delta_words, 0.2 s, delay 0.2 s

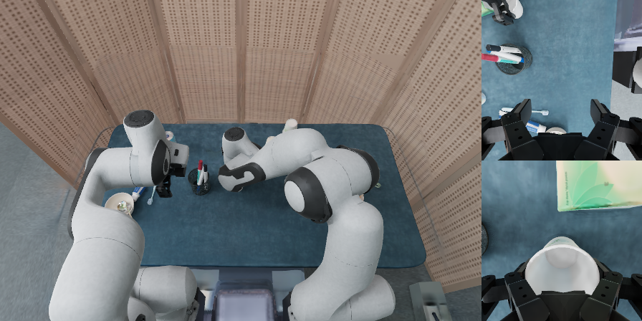R -26 1087 582, 0 100 0, 98 0 18, 67. L -236 836 437, 1 100 0, -4 0 -100, 72. Camera 1145, -1 85 53, 100 1 0

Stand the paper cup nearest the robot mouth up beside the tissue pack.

R left 1 away 2 tipaway 0 open 1 L near 1 tipaway 0
